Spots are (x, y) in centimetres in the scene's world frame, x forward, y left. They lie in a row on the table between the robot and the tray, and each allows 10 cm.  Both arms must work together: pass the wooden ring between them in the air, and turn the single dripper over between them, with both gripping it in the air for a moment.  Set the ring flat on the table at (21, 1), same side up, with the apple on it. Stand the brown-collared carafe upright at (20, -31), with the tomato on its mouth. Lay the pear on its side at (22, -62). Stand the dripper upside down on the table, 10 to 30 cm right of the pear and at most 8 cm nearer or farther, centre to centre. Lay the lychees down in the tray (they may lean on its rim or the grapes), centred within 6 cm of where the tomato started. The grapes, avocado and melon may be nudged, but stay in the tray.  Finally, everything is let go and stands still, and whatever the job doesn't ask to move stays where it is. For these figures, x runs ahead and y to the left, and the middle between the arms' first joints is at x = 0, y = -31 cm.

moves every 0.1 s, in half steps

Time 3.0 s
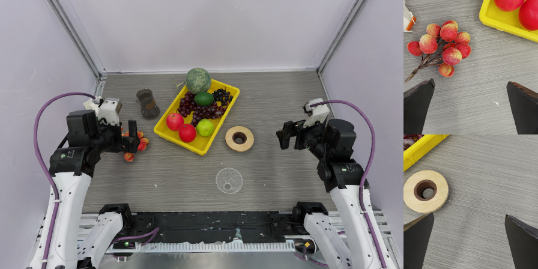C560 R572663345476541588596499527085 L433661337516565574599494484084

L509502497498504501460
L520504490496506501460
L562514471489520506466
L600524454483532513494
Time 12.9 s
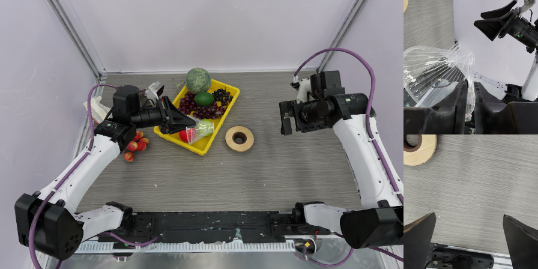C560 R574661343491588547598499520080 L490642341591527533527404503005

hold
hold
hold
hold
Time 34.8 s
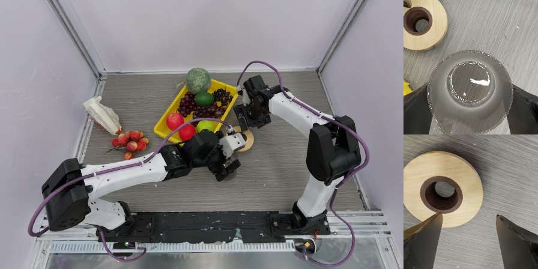C560 R546695365489595530594500535064 L520678323574558533541500409071

L490522495
L490520495
L492512496
hold
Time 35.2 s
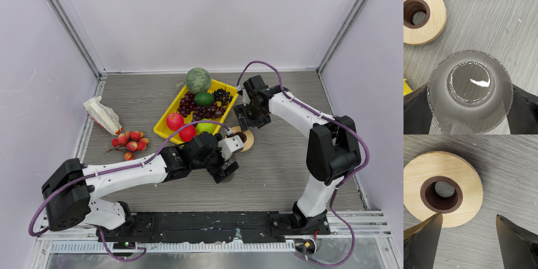C560 R546695365489595530594500535064 L518681322573560532541500409071

hold
hold
hold
hold
R499518503 L500510500
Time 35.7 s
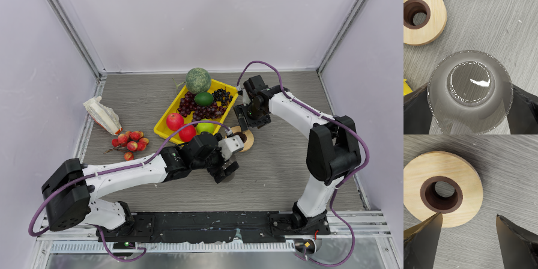C560 R546695365489595530594500535064 L518681322573560533541500409071

R497534503 L500520500
R497556503 L500532500
R498578501 L500540500
R500590496 L503542501
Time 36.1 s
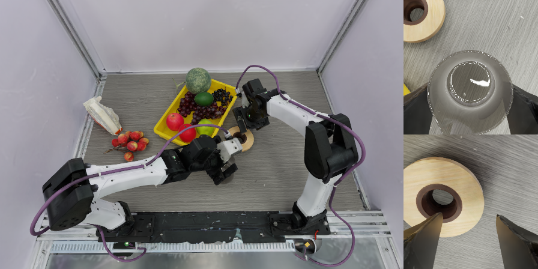C560 R545702366489595529594500535064 L518685322573560533541500409071

R501590497 L503544503
R499566503 L506532504
R498544505 L506520504
R498524505 L503514503
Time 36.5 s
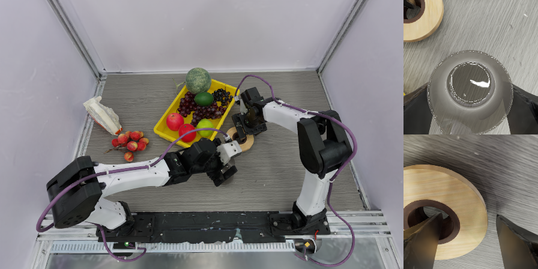C560 R545710366489595529594500535064 L518689322574558533541500409071

R500516500 L500516500
R502516495 L497516499
R503514490 L497516499
R505514490 L497516499498500505514
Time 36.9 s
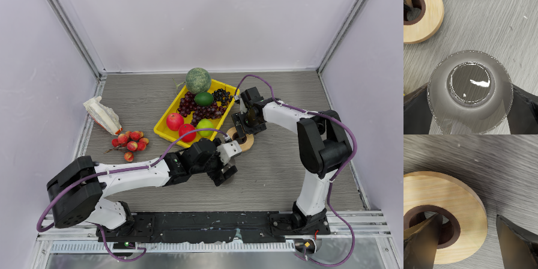C560 R545711367489595531594500535064 L519689323575558533541500409071

R505514490 L497516499498500505514
R505512490 L497516499498500505514
R502508495 L495516498496500506500
L495512498
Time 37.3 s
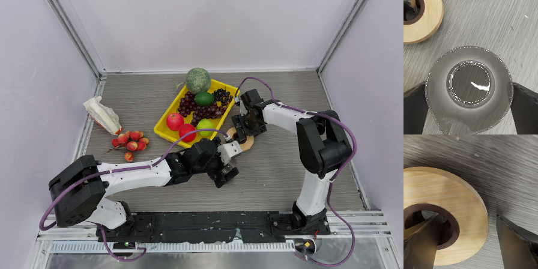C560 R545712365489595530594500535064 L519690323574558533541500409083

L495508498
L495506498
L492492496
L490478497
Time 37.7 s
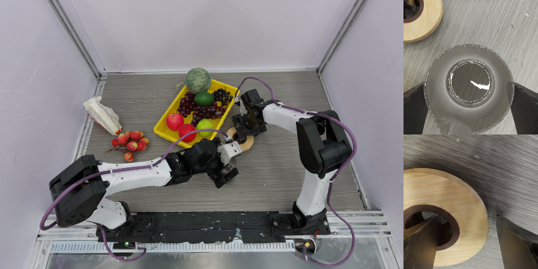C560 R545712366489595530594500535064 L518691322573560533541500409083

R499500498500498500460 L485434495
R499500498500498500460 L485386495
R499500498500500500460 L479344506494494489500
R501500497499500498460 L468332512484488487500
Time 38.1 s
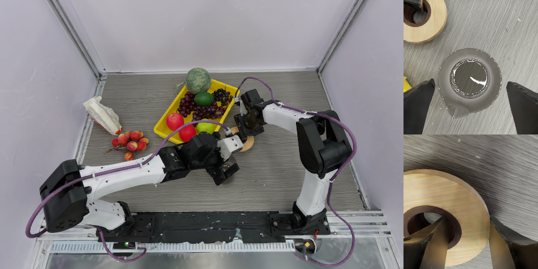C560 R545712366488595530594500535043 L517677323574559533542499409083

R502500499499500498460 L448384526458476484477
R502500499500500500460 L429436539432466485477
R501488497 L422478544413460479482
R502474499 L425490540402458472500
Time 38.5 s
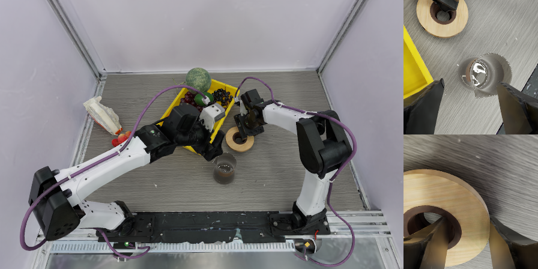C560 R545712366488595530594500535043 L507665333573560534559472424061

R501432497 L439482537401458462500
R502388499 L447476537400458454500
R494364500500500504490 L453468539402456449500
R484350508505502509490 L455462540403456444500
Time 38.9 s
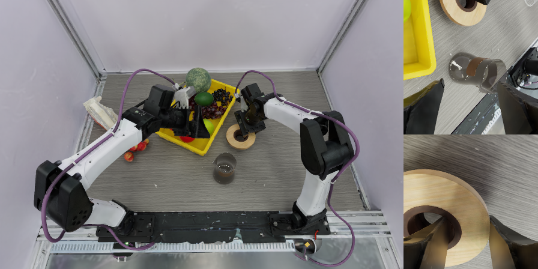C560 R545703366489595528594500535043 L496665344575560529566434464061

R448368492496510529490 L470464541409460444500
R417394471483518547490 L486466542415464444500
R380406459474524567490 L504470528438476455500
R357406455470528579490 L516468520461486463500
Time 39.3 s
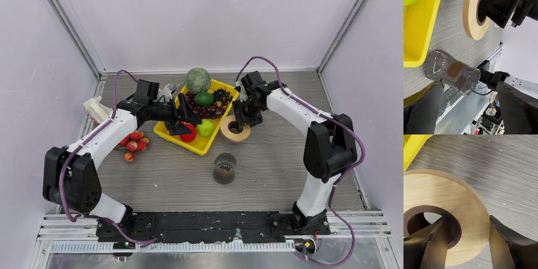C560 R535692364475594524594518528043 L491665352580555524554417509061

R378414464476524569490 L520464508482496475500
R404420476484520555490 L514466503493500481500
R440430493495514538490 L509472501498504488500
R458436503502508527490 L506478500500504489500
